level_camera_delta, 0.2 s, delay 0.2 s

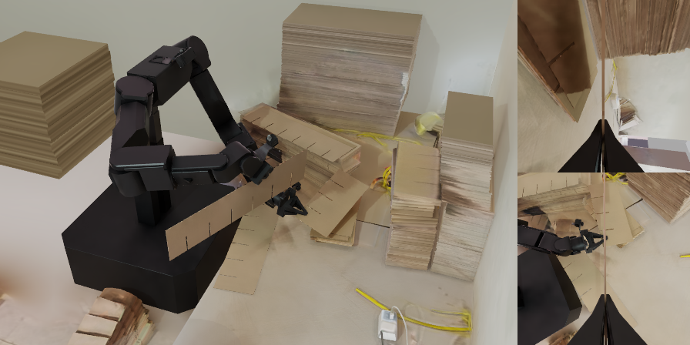R 19 896 1295, 43 73 53, 65 16 -75, 1. L 161 1183 1475, 82 22 -52, 10 -96 -25, 1. Camera 1274, 0 56 83, 100 0 0

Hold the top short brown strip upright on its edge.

R510501492498502500499 L476443505536542497499
